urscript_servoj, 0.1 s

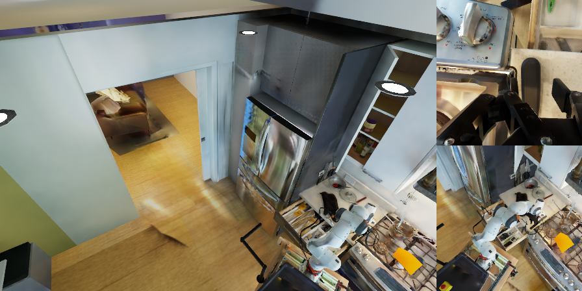R joints -10 36 -7 -97 -6 116 3, 561 -204 78, -33 -9 -94, 26 95 -18, 45. Camera -1034 161 2027, 58 49 -65, 65 -76 0
servoj([-0.1746, 0.6243, -0.1237, -1.6937, -0.1014, 2.0324, 0.0470])
rq_move(126)

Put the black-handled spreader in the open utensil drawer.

servoj([-0.1767, 0.6397, -0.1224, -1.6877, -0.1032, 2.0446, 0.0440])
rq_move(127)
